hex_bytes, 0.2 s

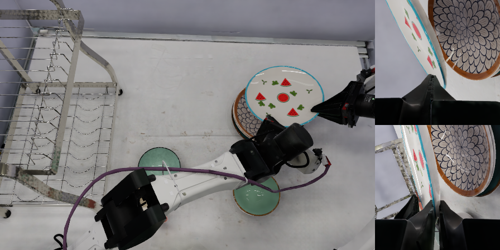R 350 761 414, -72 52 46, 43 85 -30, 5. L 223 756 378, 44 55 71, -25 84 -49, 0. Camera 908, 1 90 43, 100 -1 0

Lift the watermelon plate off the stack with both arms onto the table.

7F77FD8038207F67F6FFF7FE80F8037ED8027F48FF
